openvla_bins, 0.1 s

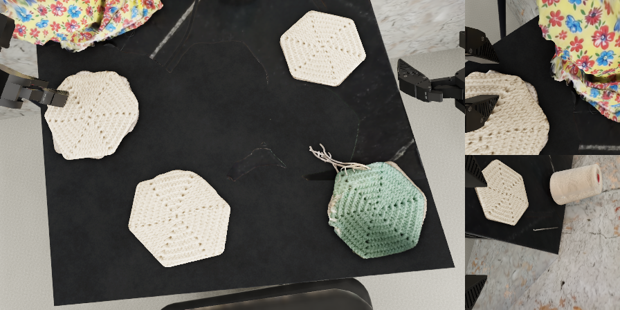R 317 -176 779, -30 -54 79, 91 -41 7, 108. L -353 -123 921, 22 -3 97, 89 42 -19, 44. Camera 853, -6 -28 -96

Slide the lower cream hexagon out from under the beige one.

128 128 128 128 128 128 255 128 128 128 128 128 128 91
